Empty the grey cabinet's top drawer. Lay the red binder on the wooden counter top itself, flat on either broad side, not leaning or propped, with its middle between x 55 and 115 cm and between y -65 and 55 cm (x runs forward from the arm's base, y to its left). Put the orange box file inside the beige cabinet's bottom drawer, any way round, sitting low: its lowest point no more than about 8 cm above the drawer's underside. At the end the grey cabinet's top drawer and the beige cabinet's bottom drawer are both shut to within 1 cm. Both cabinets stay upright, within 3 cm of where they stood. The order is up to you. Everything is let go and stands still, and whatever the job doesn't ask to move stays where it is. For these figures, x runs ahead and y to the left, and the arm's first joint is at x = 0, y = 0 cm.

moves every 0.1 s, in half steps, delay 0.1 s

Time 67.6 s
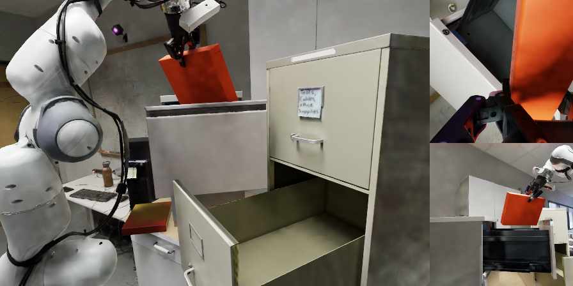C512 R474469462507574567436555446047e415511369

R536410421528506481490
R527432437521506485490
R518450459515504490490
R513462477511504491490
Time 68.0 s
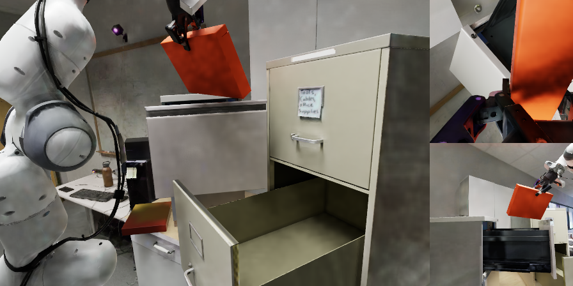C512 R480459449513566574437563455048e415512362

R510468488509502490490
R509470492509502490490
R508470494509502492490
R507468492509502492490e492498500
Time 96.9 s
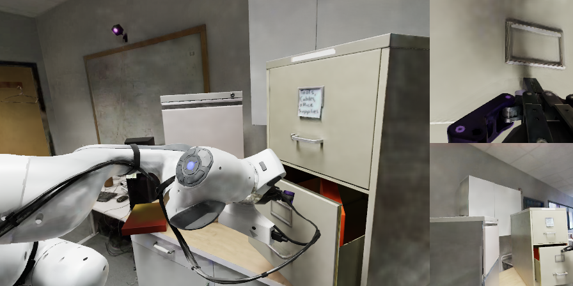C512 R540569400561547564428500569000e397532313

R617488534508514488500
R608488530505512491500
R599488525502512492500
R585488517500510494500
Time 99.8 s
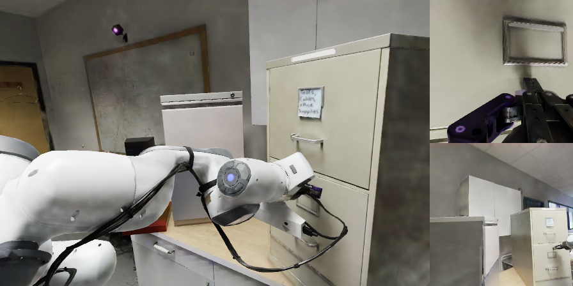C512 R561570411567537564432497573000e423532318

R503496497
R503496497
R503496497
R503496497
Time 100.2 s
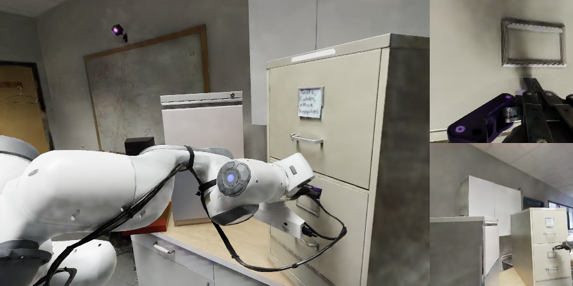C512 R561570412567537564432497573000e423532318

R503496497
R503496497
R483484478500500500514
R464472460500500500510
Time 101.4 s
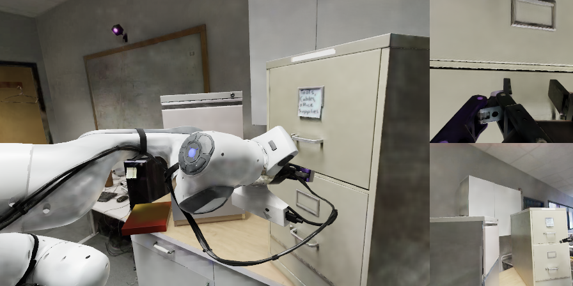C512 R548551395570535563433500574049e399531313

R483520509502496509530
R486520511500496508522
R489518509500498508514
R492512506500498506506
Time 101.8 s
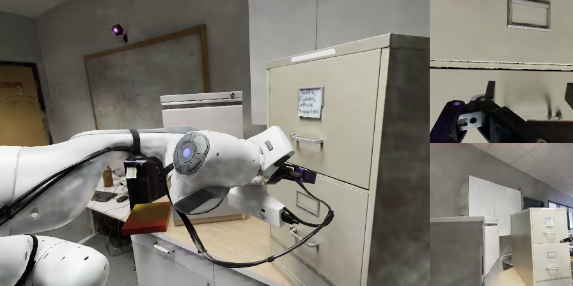C512 R546551395569535564432499574080e396532312

R495508503
R496504499
R499502496
R499502496
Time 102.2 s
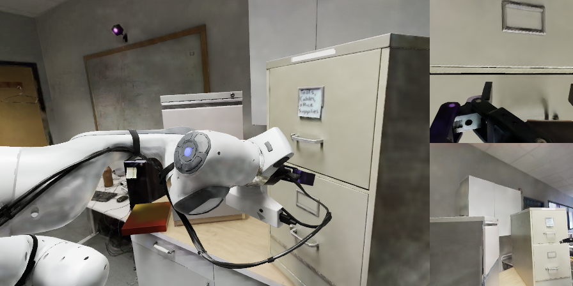C512 R545552396567537564432497573083e396532312

R501502496
R501502496
hold
hold
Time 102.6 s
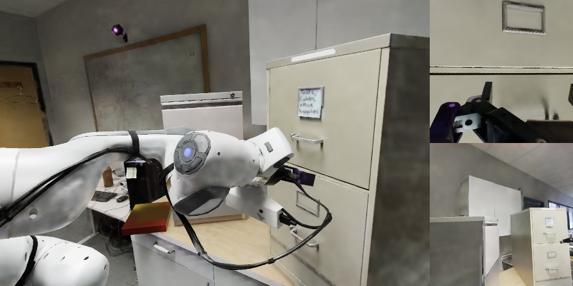C512 R545552395567537564432497573083e396533312

hold
hold
hold
hold
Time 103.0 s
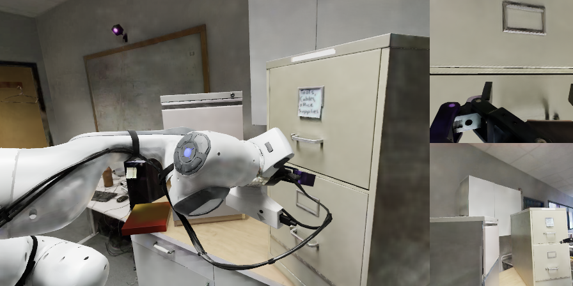C512 R545552395567537564432497573083e396533312

hold
hold
hold
hold
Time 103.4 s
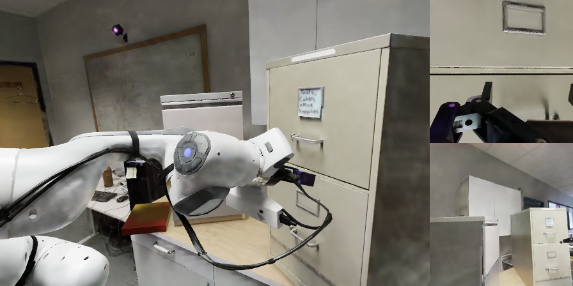C512 R545552395567537564432497573083e396533312

hold
hold
hold
hold
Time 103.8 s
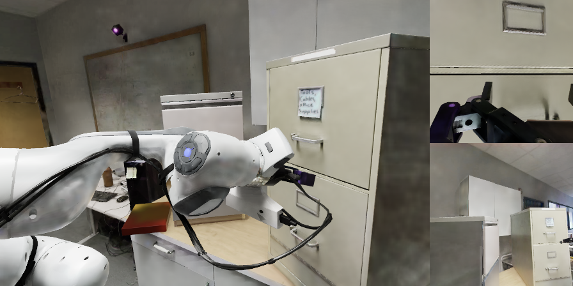C512 R545552395567537564432497573083e396533312

done
